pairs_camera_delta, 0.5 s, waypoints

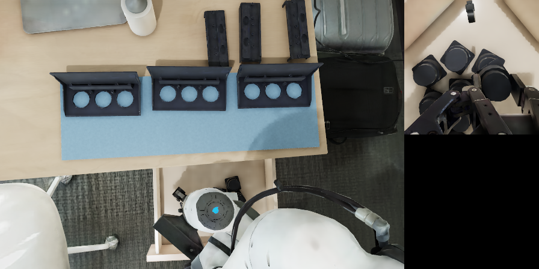R -31 206 941, -16 20 97, -76 -65 1, 40. Camera 793, 4 -7 -100

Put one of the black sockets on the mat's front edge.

position x=-71 y=-90 z=-196 rotation rx=-0.6 ry=+0.3 rz=-3.7 grip=-40
